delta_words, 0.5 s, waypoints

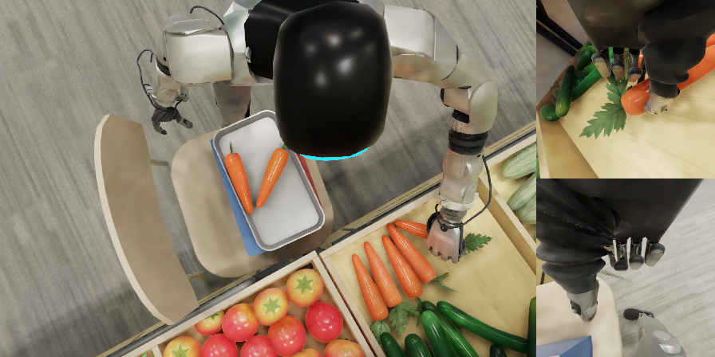R -233 1014 256, 57 78 -24, 82 -57 9, 72, tips -17 -65 142, -16 -158 135, 5 -90 98, 16 -93 90, 31 -98 80. L 392 893 -30, 57 82 -9, -32 13 -94, 34, tips -15 85 137, -16 131 134, -3 95 93, 11 100 86, 25 101 78. Camera 1159, 0 99 11, 100 0 0

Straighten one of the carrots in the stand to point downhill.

R right 0t500500500 L right 16 up 6 near 14 tipaway 4 cw 16 tipright 8 close 13t500499500i500501500m500500500
